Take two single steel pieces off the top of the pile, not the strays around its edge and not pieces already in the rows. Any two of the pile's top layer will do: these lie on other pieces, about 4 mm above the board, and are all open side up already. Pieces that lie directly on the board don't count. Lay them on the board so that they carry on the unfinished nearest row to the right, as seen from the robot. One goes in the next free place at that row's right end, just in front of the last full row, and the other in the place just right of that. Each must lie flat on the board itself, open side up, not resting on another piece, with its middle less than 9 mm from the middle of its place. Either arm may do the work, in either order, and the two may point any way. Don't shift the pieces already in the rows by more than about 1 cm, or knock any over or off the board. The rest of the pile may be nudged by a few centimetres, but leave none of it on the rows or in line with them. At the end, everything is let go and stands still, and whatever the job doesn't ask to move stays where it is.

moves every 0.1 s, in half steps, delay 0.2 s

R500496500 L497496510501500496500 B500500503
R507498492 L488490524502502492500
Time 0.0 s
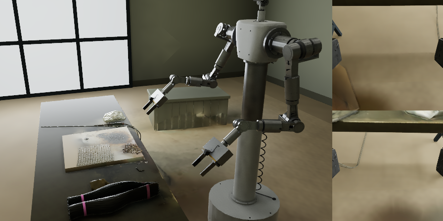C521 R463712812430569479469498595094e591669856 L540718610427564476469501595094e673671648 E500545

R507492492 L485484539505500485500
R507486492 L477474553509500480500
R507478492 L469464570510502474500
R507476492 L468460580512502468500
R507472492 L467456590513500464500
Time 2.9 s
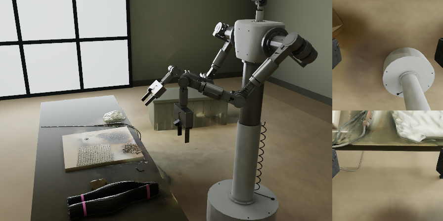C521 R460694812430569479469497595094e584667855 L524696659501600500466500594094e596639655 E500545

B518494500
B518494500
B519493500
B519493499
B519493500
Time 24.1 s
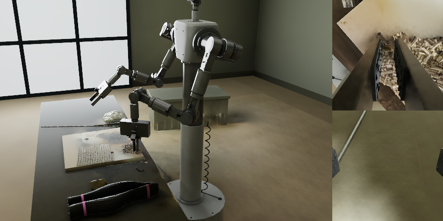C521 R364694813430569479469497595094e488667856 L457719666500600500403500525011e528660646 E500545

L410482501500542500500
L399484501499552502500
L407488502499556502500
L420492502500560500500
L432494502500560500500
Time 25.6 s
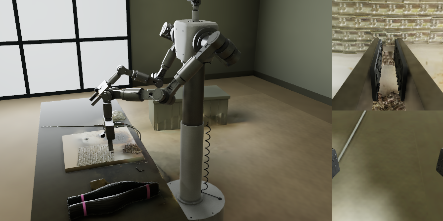C521 R364694813430569479469497595094e488667856 L420718670501600501475499597011e493629647 E500545

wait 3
L499506502
L497512501
L497508501
L499506502
hold
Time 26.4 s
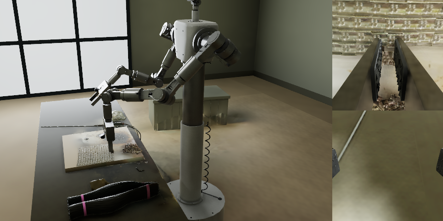C521 R364694813430569479469497595094e488667856 L420720670501600501474500597011e493629647 E500545

L500502500
hold
hold
hold
hold
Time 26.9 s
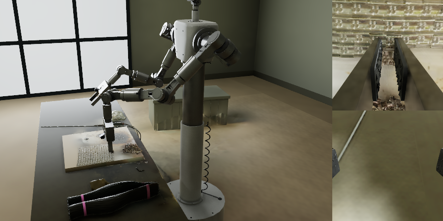C521 R364694813430569479469497595094e488667856 L420721670501600501474500597011e493628647 E500545

L499500504
L500500506
L500500506
hold
hold
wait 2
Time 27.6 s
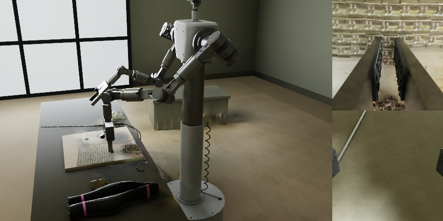C521 R364694813430569479469497595094e488667856 L420720671501600501475499597011e492628648 E500545

hold
L500500500500500500521
L500500500500500500521
L500500500500500500507
hold
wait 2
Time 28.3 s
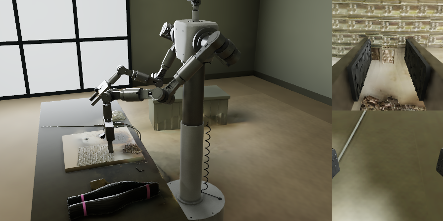C521 R364694813430569479469497595094e488667856 L420720671501600501475499597032e492628648 E500545

L500490500
L500482500
L507468498
L513456498
L524452497
L536450493
L534464492
